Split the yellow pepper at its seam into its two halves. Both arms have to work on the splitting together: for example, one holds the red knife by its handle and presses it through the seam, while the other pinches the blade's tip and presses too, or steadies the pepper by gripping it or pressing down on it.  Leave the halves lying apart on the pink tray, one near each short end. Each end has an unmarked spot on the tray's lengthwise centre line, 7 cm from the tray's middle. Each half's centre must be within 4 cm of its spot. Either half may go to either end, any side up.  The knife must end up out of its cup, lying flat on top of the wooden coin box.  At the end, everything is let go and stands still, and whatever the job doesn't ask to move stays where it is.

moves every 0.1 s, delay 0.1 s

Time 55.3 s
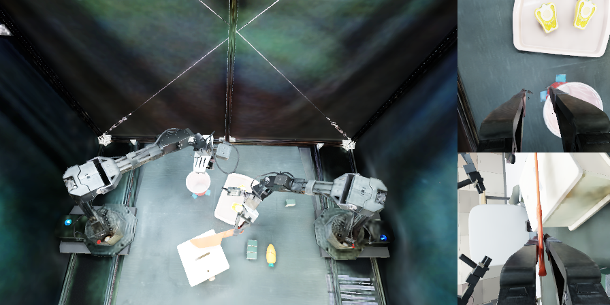C564 R508740285440533427502592540004 L490735353536593493480501402025

R493507476484497501497
R497502484491498501497
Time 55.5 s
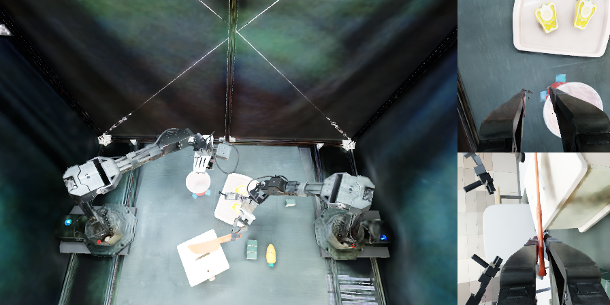C564 R507743281440526424502595531004 L490735353536593493480501402025

R497500486492498502497
R497500487493498502497
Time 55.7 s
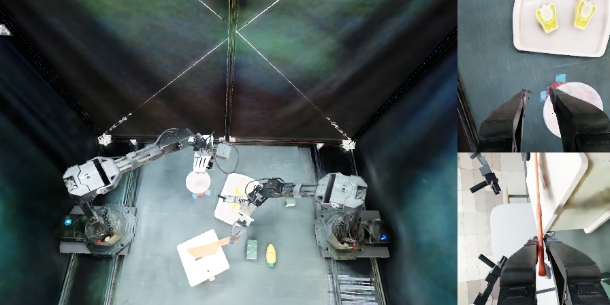C564 R506744280440523423503596527004 L490735353536593493480501402025

R498501486493498502497
R499501486494497502497
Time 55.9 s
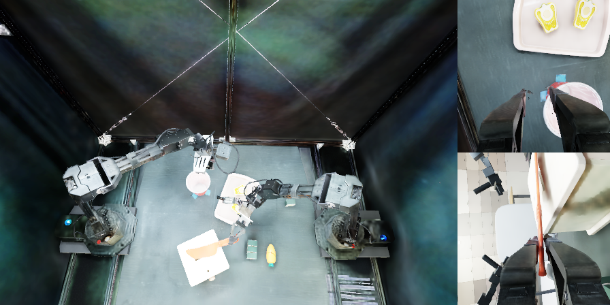C564 R505745279441520422503597523004 L490735353536593493480501402025

R499500488494497502497
R499499488494497501497
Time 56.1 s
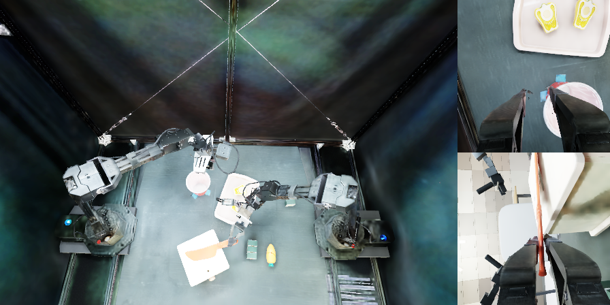C564 R505746278441517421503598519004 L490735353536593493480501402025

R500500487494498501497
R501500488495498501497
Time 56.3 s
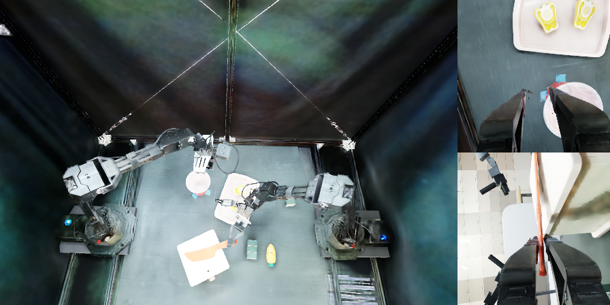C564 R504746277441514421503599516004 L490735353536593493480501402025

R502498490497498501497
R503498491499497501497
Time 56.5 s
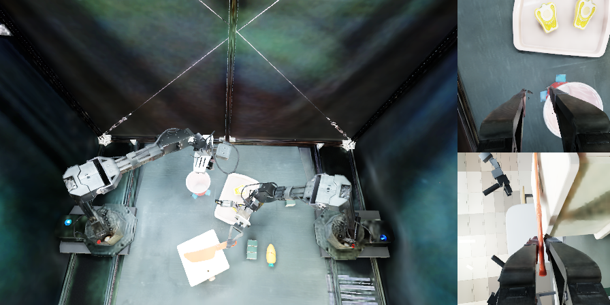C564 R504746276441512421503599513004 L490735353536593493480501402025

R503497491500497501497
R503497491
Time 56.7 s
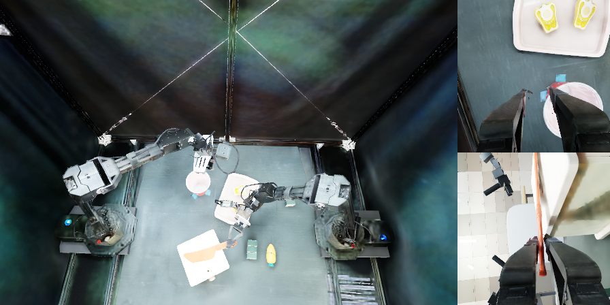C564 R504746276441512420502599513004 L490735353536593493480501402025

R504497491
R503497493
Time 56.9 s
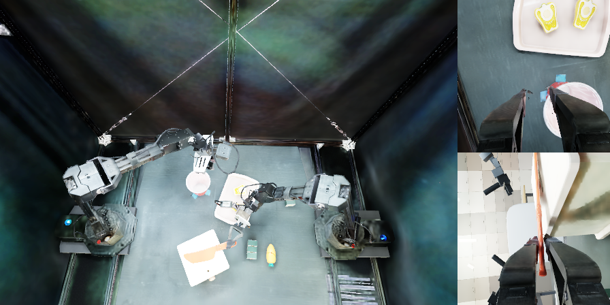C564 R504746275442512420502599514004 L490735353536593493480501402025

R502497496
R501497499
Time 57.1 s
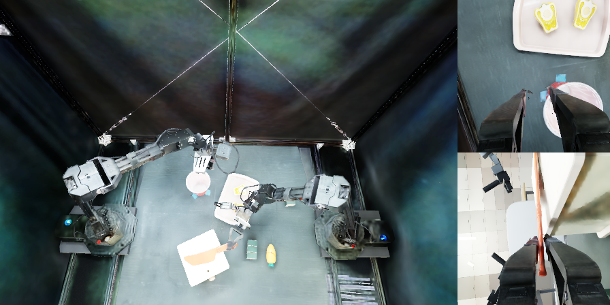C564 R504746274443512419502599514004 L490735353536593493480500402025

R501497500
R501498501
